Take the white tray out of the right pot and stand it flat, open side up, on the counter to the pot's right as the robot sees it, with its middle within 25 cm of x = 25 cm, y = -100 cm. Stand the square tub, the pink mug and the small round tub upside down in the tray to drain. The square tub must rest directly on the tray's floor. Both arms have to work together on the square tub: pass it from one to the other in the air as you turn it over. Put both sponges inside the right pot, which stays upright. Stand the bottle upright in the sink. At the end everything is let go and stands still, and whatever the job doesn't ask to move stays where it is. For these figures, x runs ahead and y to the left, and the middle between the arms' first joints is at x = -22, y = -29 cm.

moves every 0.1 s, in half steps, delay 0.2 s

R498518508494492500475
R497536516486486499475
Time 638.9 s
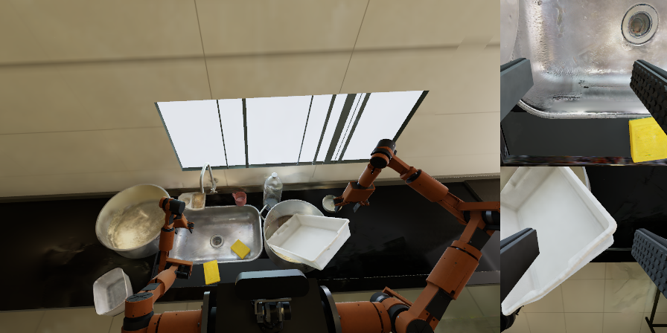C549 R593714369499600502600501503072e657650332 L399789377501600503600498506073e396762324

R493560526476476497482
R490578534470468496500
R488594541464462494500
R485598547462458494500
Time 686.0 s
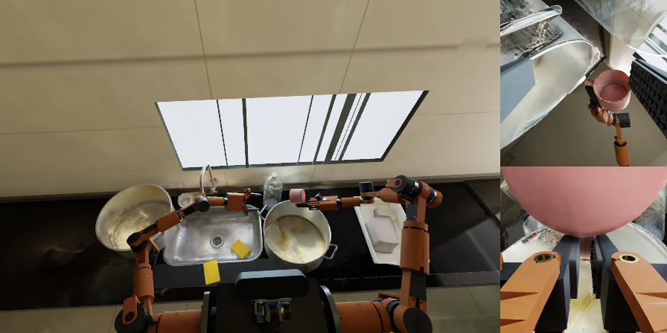C549 R560759405414547521544545578007e636652350 L502763405585548520523431569071e372723340

R620506509477516481493 L440598461496508542500
R620508509477516481493 L448598459496504540500
R618508507479516479493e503482488 L456600458498502538500e513470515
R618508505477516479493e502488492 L462606456498500536500e521480517
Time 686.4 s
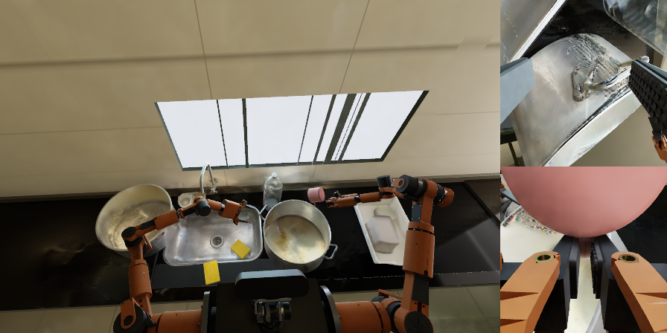C549 R587760407425562522560550562007e636645347 L489784396567573513546446570071e371715342

R620510507479516477493 L464604458498498536500
R620516507479518473493 L466604456498498536500
R618520507480520469493 L466608456500500536500
R618522507482520465493 L468606454498500534500
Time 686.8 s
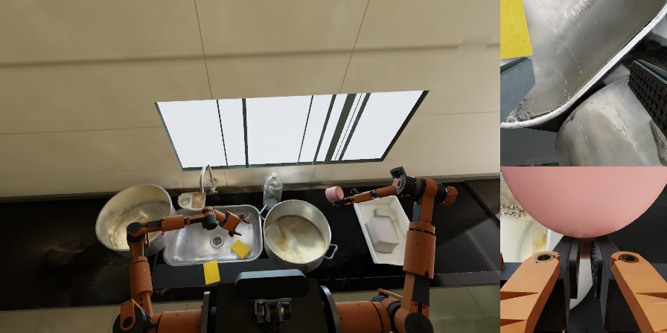C549 R613762409441578520576547544007e634642346 L480807387543589513558462572071e376713345

R616522506480522465493 L470596456496498532500
R618522507480522465493 L472590460498498530500
R622522507480520463493 L482568469499500522500
R618522505480520465493 L487548475499500516500
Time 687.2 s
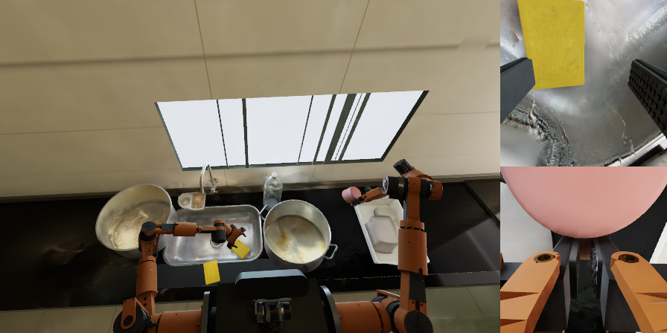C549 R639767410467593515593530523007e627644351 L473828377520597511564478573071e386718348

R608522504482518467493 L493524490500500508500
R600522504484516469493 L500506496
R574518500487512477493
R556512499489510483493
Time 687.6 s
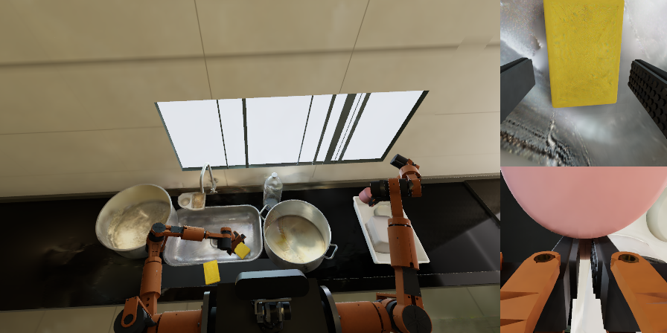C549 R663771412492600505600507506007e622653357 L472835374513599510566484573071e392721348

R526506499494506492493
R506502500
hold
hold
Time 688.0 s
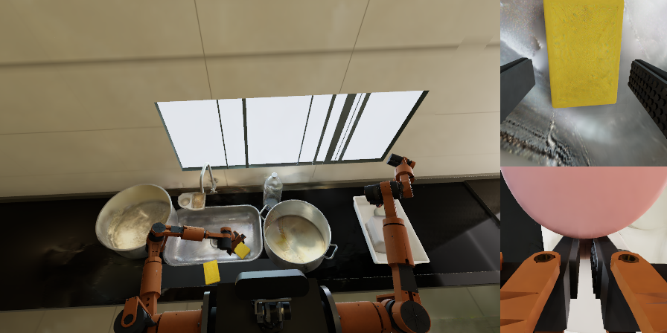C549 R669773411500600499600500501007e621659360 L472835374513599510566483573071e392721348

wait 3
R500514500 L500508502
R500528500 L500518502
R500548500 L502524504
R500562500 L502530502
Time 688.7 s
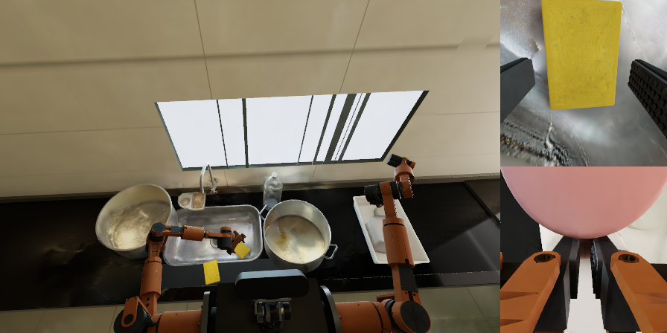C549 R670775412500600500600500502007e621661361 L472836374513599511566483574071e393722348

R500574500 L502532502
R500584498 L502532502
R500580496 L504524502
R502574498 L506516504
